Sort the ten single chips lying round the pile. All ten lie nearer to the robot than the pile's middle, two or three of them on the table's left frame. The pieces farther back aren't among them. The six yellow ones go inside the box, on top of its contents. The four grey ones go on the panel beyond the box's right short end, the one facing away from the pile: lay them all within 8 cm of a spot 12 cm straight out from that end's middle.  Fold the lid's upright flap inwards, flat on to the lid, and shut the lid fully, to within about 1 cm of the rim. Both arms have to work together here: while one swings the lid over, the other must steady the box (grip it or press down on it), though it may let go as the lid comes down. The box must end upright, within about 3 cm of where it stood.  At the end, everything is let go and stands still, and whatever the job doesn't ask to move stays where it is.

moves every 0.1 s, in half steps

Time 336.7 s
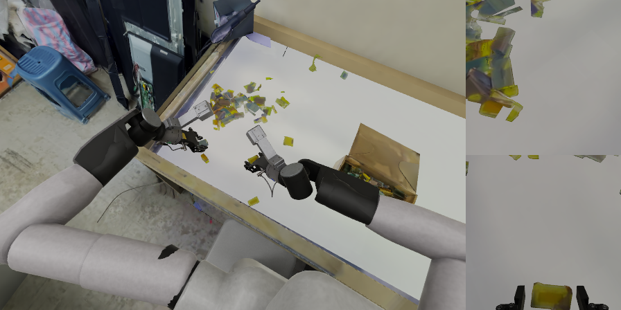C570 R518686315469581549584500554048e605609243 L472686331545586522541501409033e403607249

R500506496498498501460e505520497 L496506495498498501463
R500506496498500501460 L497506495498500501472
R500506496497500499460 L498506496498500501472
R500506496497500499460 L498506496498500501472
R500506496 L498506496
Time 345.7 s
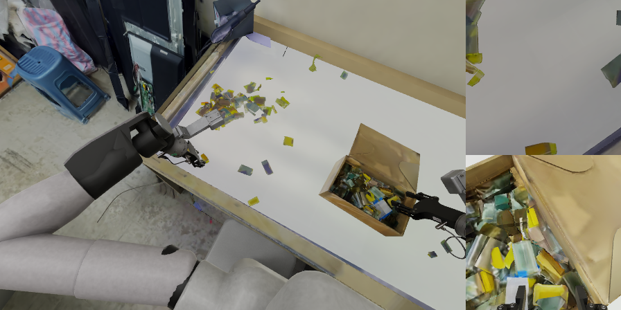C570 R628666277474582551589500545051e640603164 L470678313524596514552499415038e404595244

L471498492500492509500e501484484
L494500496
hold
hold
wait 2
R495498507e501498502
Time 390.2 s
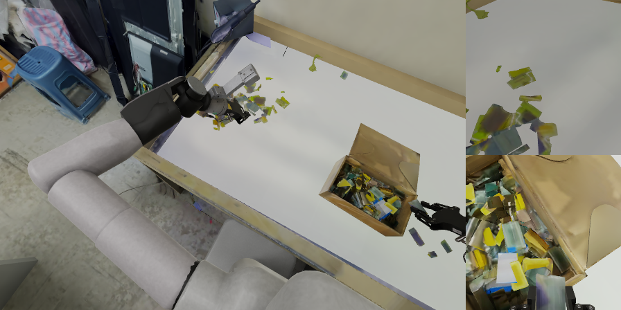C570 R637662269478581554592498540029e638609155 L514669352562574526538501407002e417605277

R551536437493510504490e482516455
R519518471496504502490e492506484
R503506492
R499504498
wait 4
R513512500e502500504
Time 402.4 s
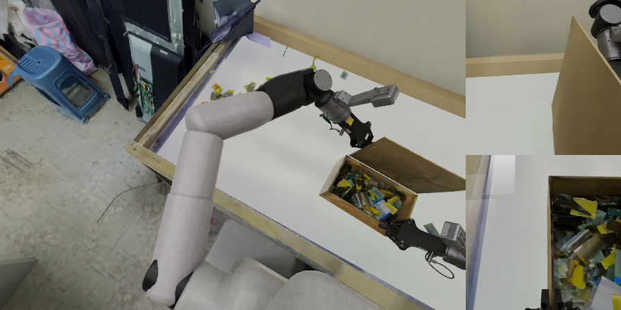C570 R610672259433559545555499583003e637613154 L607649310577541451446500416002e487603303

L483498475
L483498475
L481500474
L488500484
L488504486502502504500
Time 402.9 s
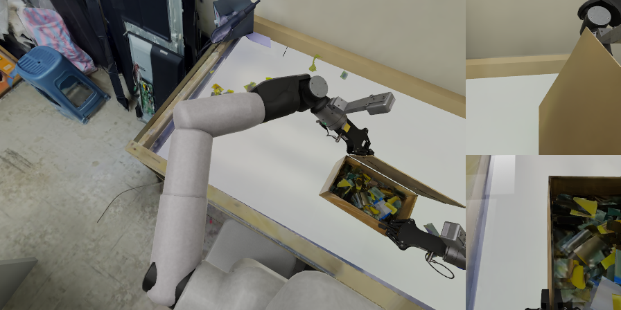C570 R610672259433559545555499583003e637613154 L603649305577541451446500416002e481601304

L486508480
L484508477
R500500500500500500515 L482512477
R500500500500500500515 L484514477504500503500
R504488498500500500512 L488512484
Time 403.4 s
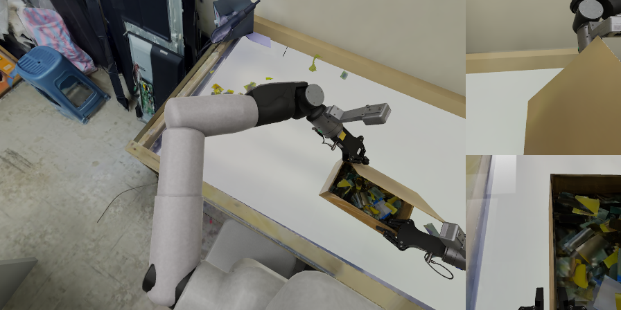C570 R610672259432559544555501584015e637613154 L600652300576543451446501416002e477599304

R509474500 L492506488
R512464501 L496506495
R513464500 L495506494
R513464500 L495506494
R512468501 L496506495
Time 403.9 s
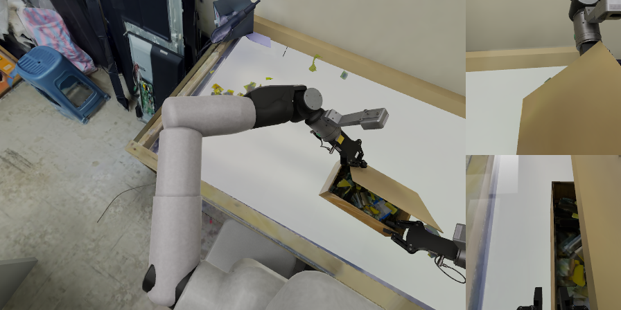C570 R612666257432559543554501584017e636612152 L599653298576544451446501416002e475599304

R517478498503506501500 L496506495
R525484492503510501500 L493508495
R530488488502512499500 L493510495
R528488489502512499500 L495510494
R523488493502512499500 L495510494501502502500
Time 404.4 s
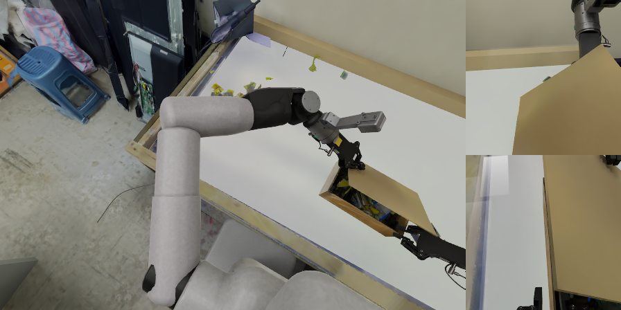C570 R617664254436559548561501579017e634612147 L598654297576544451446501416002e474599304

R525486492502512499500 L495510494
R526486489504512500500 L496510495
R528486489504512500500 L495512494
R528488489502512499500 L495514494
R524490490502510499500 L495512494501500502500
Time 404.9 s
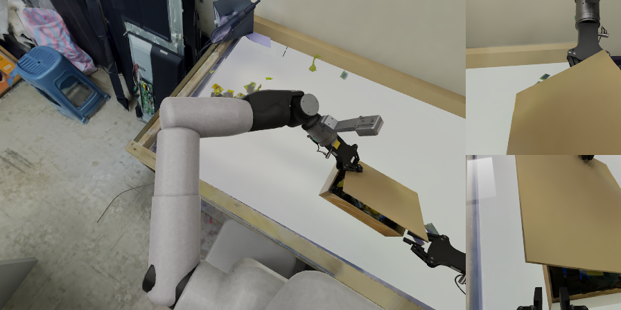C570 R623663250440559554568501573017e631611142 L597657295575544451445501416002e474600304

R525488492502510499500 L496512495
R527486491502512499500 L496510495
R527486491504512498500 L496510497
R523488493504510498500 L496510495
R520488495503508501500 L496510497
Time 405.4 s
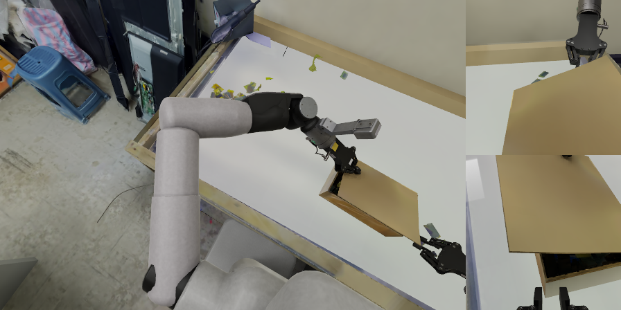C570 R628662247445559559574501568017e628610138 L596658295575545451445501416002e474600304

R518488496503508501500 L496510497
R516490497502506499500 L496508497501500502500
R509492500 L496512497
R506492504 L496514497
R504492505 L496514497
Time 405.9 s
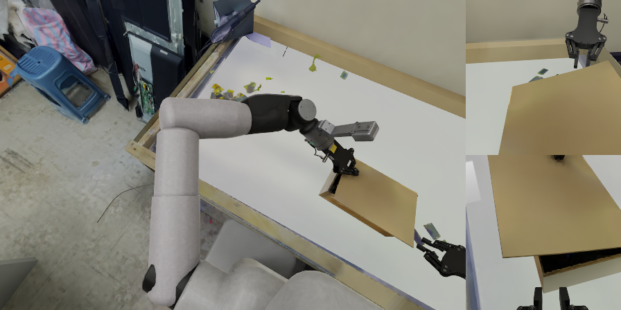C570 R630662246447559561576501566017e628610137 L596660294575545451445500416002e474601304

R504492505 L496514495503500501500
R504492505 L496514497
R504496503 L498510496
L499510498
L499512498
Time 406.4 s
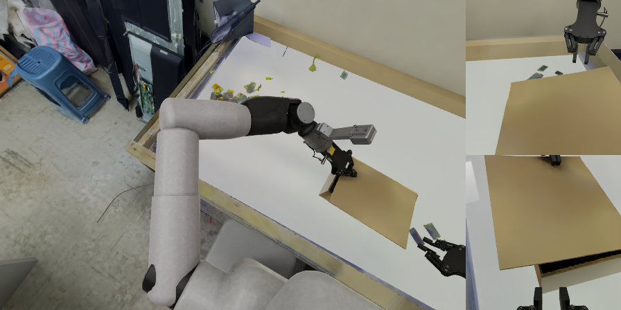C570 R630661247447559561576500565017e628610137 L595663293575546452446501416002e473601304

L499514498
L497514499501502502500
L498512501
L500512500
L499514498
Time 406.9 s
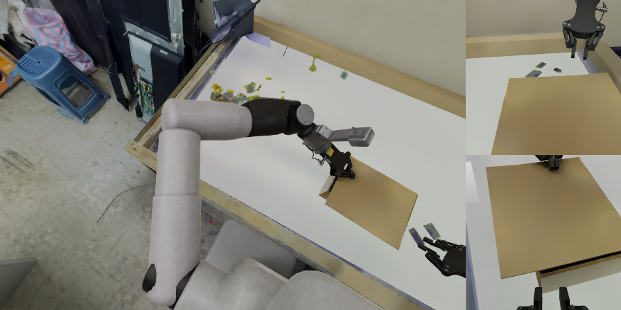C570 R630661247447559561576500565017e628610137 L595665293574546452445501416002e474602304

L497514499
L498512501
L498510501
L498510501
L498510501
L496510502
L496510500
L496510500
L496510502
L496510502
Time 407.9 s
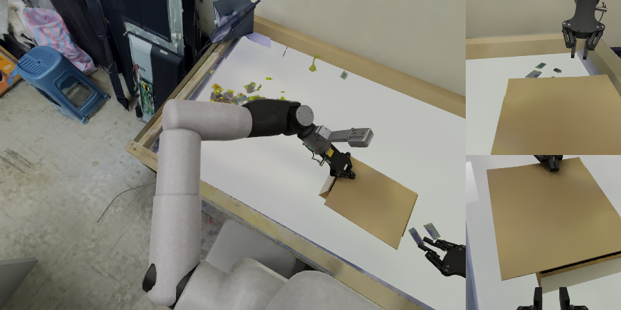C570 R630661247447559561576500565017e628610136 L595665293575545451445501417002e474602304

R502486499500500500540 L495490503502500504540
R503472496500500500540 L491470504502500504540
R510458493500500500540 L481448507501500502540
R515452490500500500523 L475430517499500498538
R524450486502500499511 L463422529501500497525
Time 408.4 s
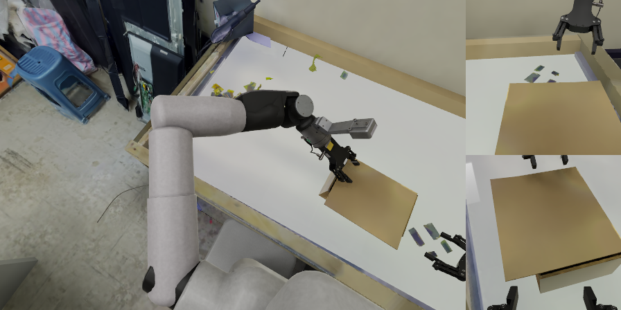C570 R633652245447559561576500565069e627610136 L590656295573548451445500417062e469598303

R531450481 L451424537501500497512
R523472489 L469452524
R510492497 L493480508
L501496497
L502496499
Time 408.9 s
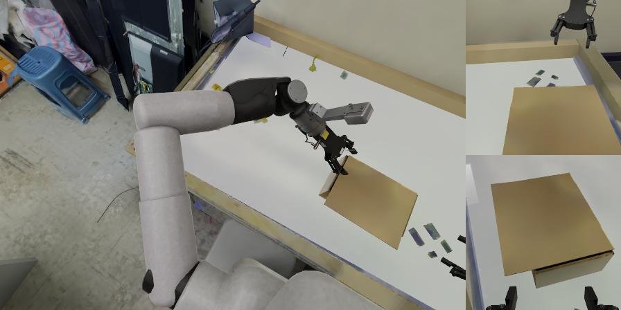C570 R636647243447558562576500565070e627611136 L585649299574547452445500416069e464595302

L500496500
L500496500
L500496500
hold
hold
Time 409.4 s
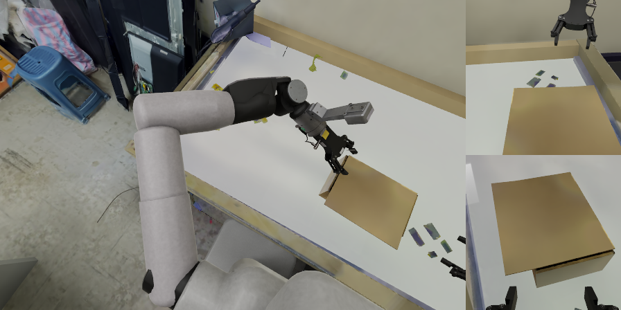C570 R636647243447558562576500565070e627611136 L585649299574547452445500416069e464594302

hold
hold
hold
hold
hold
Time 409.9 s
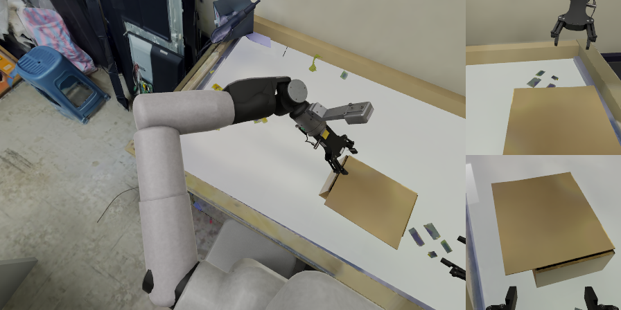C570 R636647243447558562576500565070e627611136 L585648299574547452445501416069e464594302

done
